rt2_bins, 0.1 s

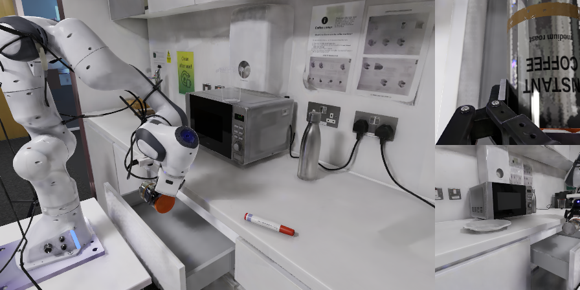R 283 -151 -29, -1 56 -83, 100 6 2, 73. Camera -81 -937 483, 58 74 -35, 78 -62 0

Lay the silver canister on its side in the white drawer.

0 128 128 114 128 127 128 161
